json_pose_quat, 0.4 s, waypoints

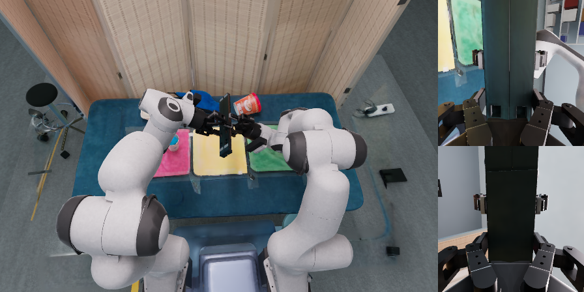R 492 -8 351, 1 83 56, 1 -56 83, 59. L 445 7 362, 0 -82 -57, 1 -57 82, 58. Camera -138 36 1228, 50 -1 -86, -1 -100 0
{"right": {"position": [0.492, -0.008, 0.351], "rotation": [0.002, -0.005, -0.469, -0.883], "gripper": 0.059}, "left": {"position": [0.445, 0.007, 0.362], "rotation": [0.465, 0.885, 0.004, -0.002], "gripper": 0.058}}

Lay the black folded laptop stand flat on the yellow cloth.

{"right": {"position": [0.493, -0.008, 0.352], "rotation": [0.000, -0.001, -0.469, -0.883], "gripper": 0.019}, "left": {"position": [0.443, 0.007, 0.361], "rotation": [0.469, 0.883, 0.002, -0.003], "gripper": 0.018}}
